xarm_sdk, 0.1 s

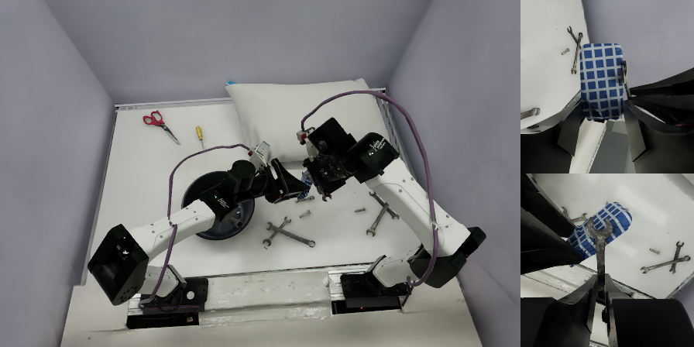R 218 -126 263, 32 20 -92, 53 -85 0, 10. L 233 -71 228, 37 -89 -27, -9 -32 94, 53. Camera -111 41 969, 47 -1 -88, -3 -100 -1
right.set_servo_cartesian([218.0, -126.2, 263.2, -179.8, -22.4, 31.6])
right.set_gripper_position(103)
left.set_servo_cartesian([232.8, -71.0, 228.0, 105.9, -11.3, 19.2])
left.set_gripper_position(528)

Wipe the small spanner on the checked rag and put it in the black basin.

right.set_servo_cartesian([215.5, -128.1, 261.2, -179.9, -21.3, 31.6])
right.set_gripper_position(0)
left.set_servo_cartesian([243.0, -61.8, 240.4, 104.2, -12.2, 21.7])
left.set_gripper_position(117)
